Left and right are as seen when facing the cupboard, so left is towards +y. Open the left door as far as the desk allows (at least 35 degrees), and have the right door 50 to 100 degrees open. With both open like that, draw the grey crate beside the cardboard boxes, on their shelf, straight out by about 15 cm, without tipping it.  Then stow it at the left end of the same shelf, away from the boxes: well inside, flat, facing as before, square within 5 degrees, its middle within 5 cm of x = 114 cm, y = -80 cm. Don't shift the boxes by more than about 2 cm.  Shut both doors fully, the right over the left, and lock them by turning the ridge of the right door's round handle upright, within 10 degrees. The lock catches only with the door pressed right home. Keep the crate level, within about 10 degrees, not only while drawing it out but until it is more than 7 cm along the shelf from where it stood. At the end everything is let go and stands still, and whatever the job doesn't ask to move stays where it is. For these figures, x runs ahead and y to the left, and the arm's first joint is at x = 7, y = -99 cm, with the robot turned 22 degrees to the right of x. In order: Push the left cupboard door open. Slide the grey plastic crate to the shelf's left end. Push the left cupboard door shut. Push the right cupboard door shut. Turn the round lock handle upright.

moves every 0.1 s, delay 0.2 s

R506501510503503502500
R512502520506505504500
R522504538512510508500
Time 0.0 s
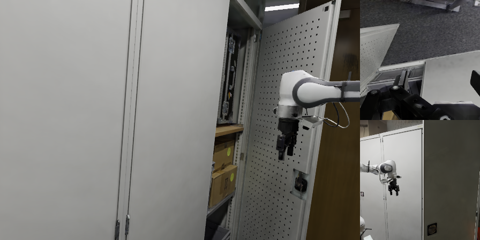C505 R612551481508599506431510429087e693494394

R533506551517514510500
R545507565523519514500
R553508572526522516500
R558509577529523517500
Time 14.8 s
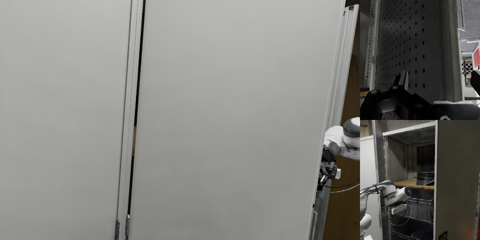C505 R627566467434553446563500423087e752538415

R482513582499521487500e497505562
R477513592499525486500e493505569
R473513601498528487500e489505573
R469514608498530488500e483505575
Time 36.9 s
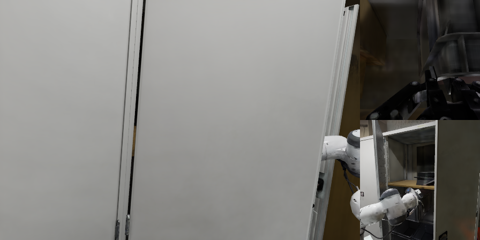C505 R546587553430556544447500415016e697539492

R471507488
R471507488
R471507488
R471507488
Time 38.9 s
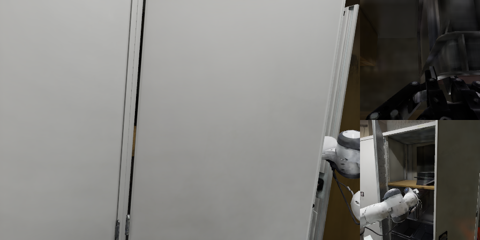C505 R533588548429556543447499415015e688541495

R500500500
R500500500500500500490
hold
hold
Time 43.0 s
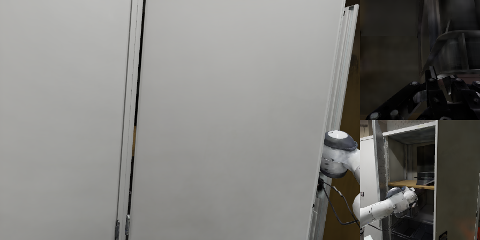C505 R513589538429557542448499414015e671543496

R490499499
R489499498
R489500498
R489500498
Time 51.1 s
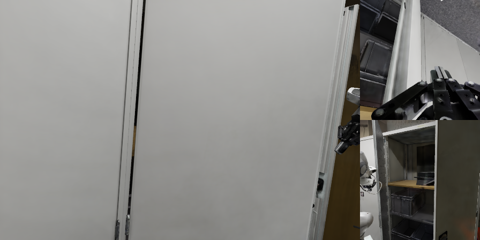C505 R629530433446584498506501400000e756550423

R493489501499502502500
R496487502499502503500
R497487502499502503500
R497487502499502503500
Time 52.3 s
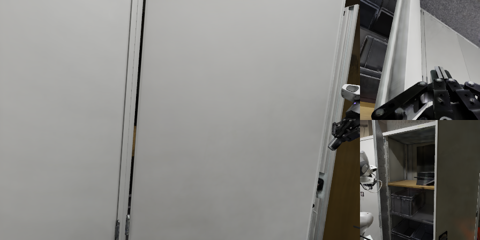C505 R624527433445583498504500400000e754545423

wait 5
R499500504
R498500508
R498500512500501500500
R497500516
R497500518
R496500519e498494496
R496500520e498493495
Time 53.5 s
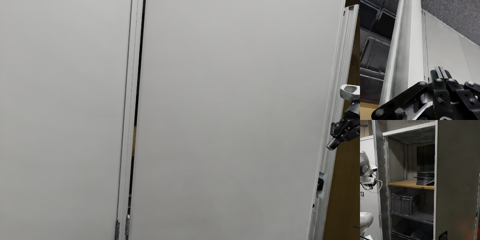C505 R623528435445584499503500400000e754544422

R496500521501500500500
R496500522
R496500523501500501500
R495500526501501501500
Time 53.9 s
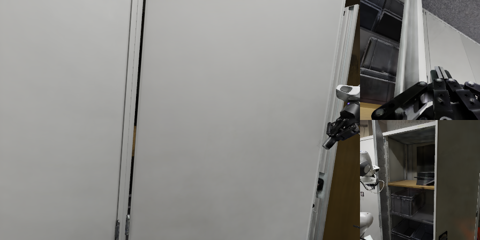C505 R622528438445584499501499400000e754543420

R494500529501502502500
R492500534501503502500
R491500537502504502500
R489500542502506503500e495487492
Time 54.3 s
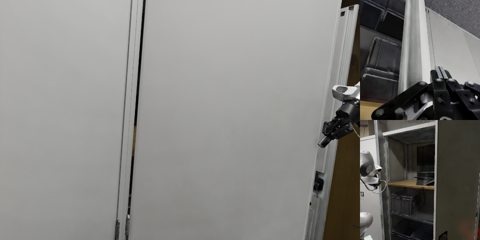C505 R621527443444583500498499400000e753542419

R487501546502507503500e493484491
R484501552502508503500
R482502556502509503500
R477503561502509503500
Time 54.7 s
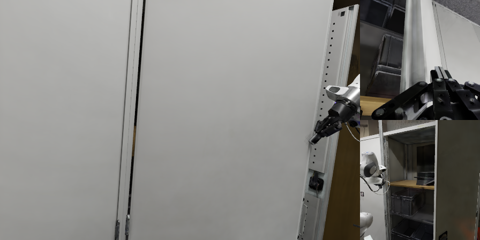C505 R618527454441581505490499401000e752539418

R474503566502508504500
R470502571503507504500
R467502574503506504500
R462502576503506504500e474460533
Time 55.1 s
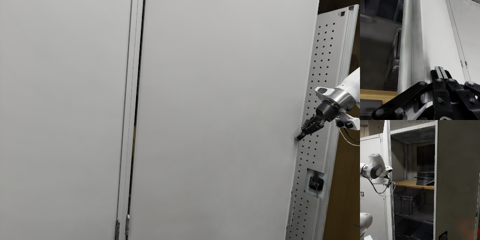C505 R612527470438577512479498402000e749532416

R457502577503505504500e469458539
R451501576503504504500
R447501573503503505500
R445501570503501504500
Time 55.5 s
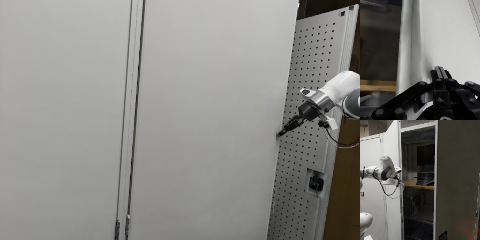C505 R604527492434573519471499404000e742522422

R445501568503499504500
R446501563504498503500e454474555
R446500559504497503500e454480555
R447500553504497504500
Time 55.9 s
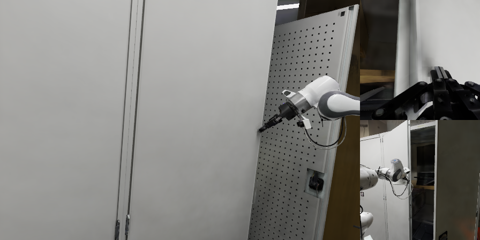C505 R590527512431568523467498406000e732512433

R448500549503497504500
R450501544503497503500
R451501540503497503500
R452501535502497503500
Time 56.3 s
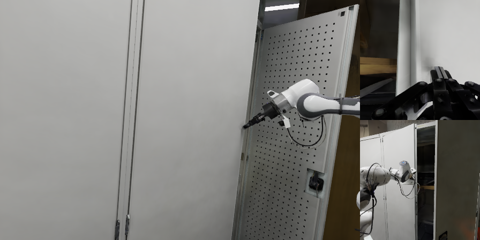C505 R578527528427564525467499406000e720507446

R454501531502497503500
R456502527502497503500
R458503525502497502500
R461504521501497502500
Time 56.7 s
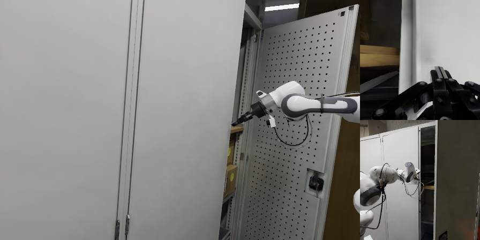C505 R567526540425561526467500406000e709505455

R463504518501497502500
R466504514501497502500
R470505511
R472506508
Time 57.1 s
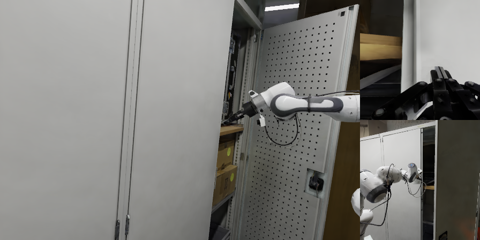C505 R558526547423558527467500406000e701504461

R474507507
R478508503e485506515
R483508500e489506512
R486509497
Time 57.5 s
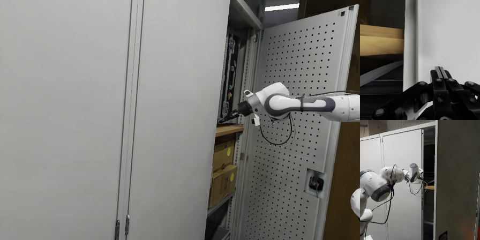C505 R553525551422557527467500406000e696505464

R489510496
R489511496
R489512496
R490511496
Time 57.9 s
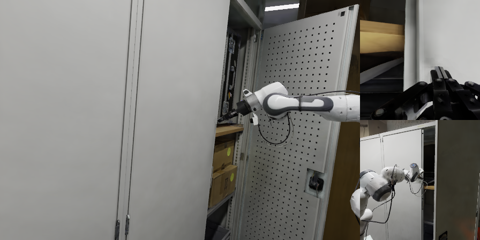C505 R552524552422557527467500406000e695505465

R493507496
R497503498
hold
hold
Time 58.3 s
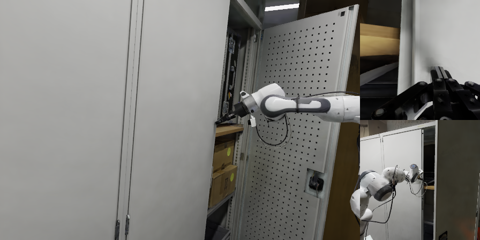C505 R549527551423558526469501405000e693506467

hold
hold
R500500498
R500499498
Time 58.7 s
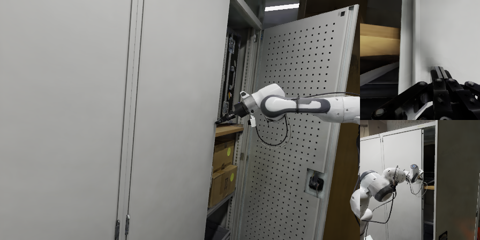C505 R549527551422558525469500405000e693506467

R500499498
R500499498
hold
hold
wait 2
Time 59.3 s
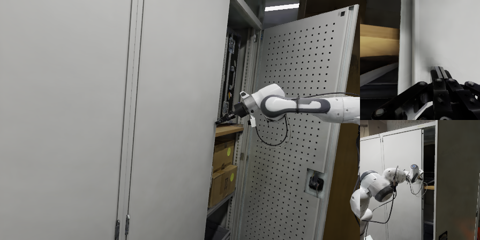C505 R549527551422558525470500405000e694507468

hold
R512502495
R524503491
R544507483
R560512476500501500500
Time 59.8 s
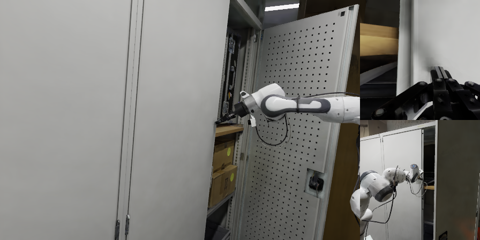C505 R549527550422558525470500405000e694506467

R580520474500504500500
R593527474499507500500
R603532476498511500500
R606535478497513501500
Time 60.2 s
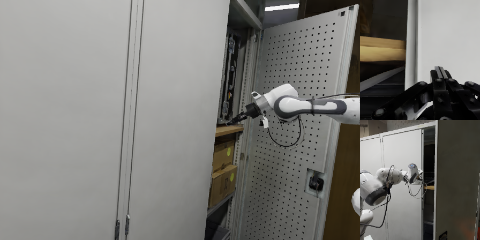C505 R567528547424558528467502406000e708507459

R606536478497515502500e574532432
R605537477497515502500e568537429
R603536476496515502500
R602536475496515502500
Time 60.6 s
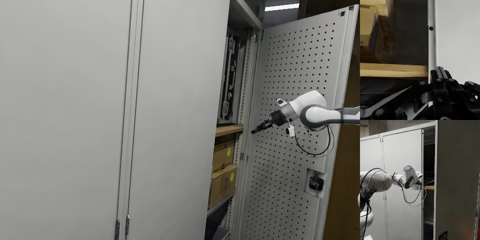C505 R599535545430560538455503411000e728511441

R602535476496515502500
R601535477496516502500
R600535477496515502500
R599535478497515501500e517553423
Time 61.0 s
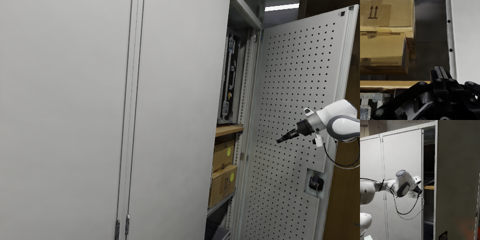C505 R632543542437561548441503419000e742522419

R598535479498514501500e510553427
R597535481498514502500
R595536482498513502500
R595535483499513502500
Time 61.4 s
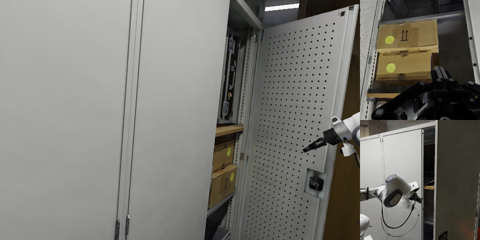C505 R666551539448564557427502431000e746534397

R587534490499511502500
R579532496499510502500
R568530511499506502500
R560527524499503501500
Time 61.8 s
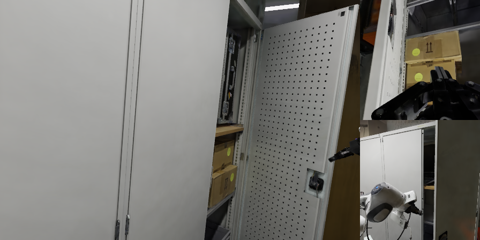C505 R697559535457564564418502443000e744544381

R555526536
R552525543
R546524546
R542522546
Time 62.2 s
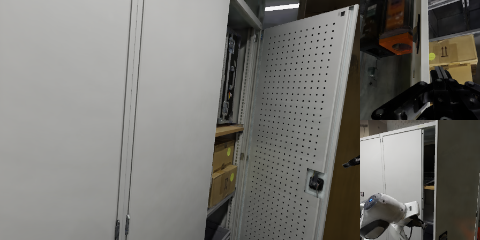C505 R715565539460563566415502447000e744547379

R524519546
R510516546e514493547
R491514546e510488548
R480511548
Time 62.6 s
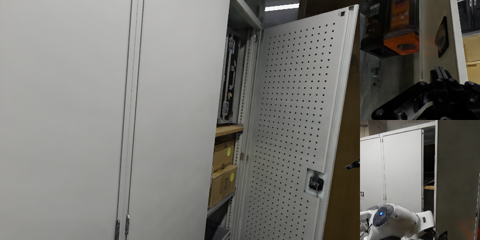C505 R728570552458562566416500446000e751550392

R479509542498502499500
R483507535498504499500
R492506523498504499500
R500505513498505499500
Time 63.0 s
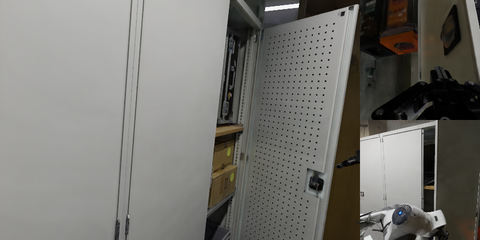C505 R723573564456563564418500443000e754550404

R504505507499505499500
R505505505499505500500
R503506504499504500500
R503506504499504500500
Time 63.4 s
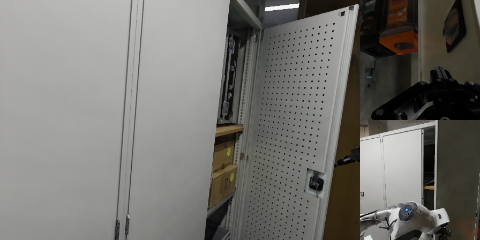C505 R721573567457564564418501443000e754548409

R501505503499503500500
R500503502
R498502501
R497501500
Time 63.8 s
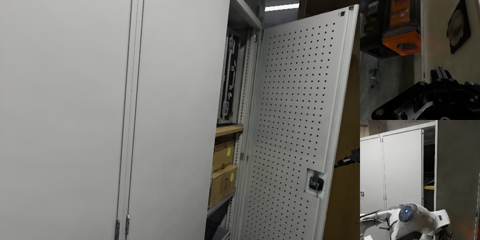C505 R722574568458564565416500446000e754546409

R496500499
R496500499
R497500499
hold
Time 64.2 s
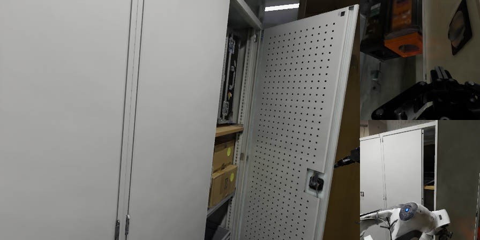C505 R722574568460565565415501447000e754545409

hold
hold
hold
hold
R496499499
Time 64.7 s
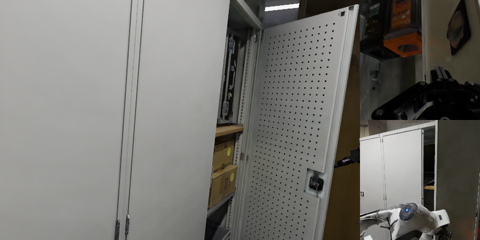C505 R722574568459565565415500447000e754545409

R492499497
R489499496
R487499495
R487499494
R488499494500500499500
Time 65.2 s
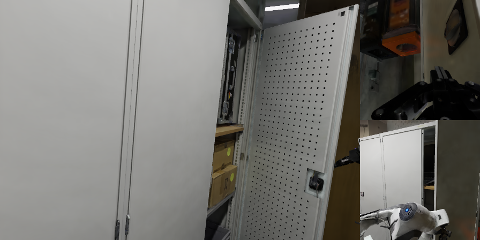C505 R720574568458564565416500446000e754545409

R489498493
R489498492500500499500
R486498490499499498500
R482498488
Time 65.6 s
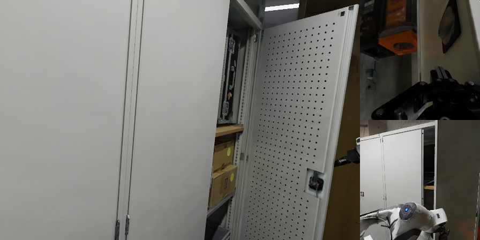C505 R716575567457563564416499445000e754544409

R478498486499498498500
R476497484499497498500
R472497482500495498500
R468497480500494498500
